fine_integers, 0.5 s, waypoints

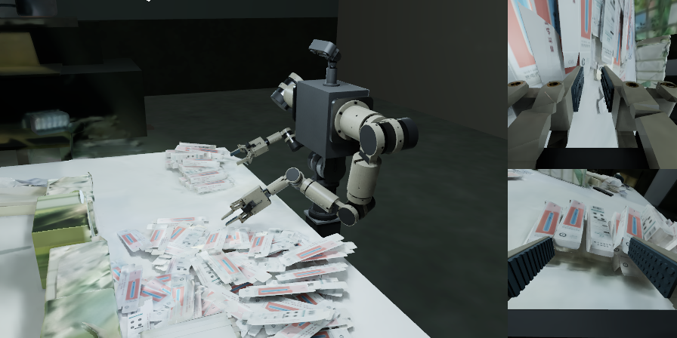R 282 -452 100, 93 -1 -38, 10 -96 27, 76. L 491 119 59, 80 -21 -57, 50 -30 81, 20. Camera 944 1677 861, -32 -88 -34, -94 34 0
28230,-45205,10028,24485,3517,16435,7560,49100,11919,5938,19343,12475,8172,1995

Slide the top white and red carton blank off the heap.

28230,-45205,10029,24484,3517,16435,7560,48929,11618,5547,19045,12224,8520,1891
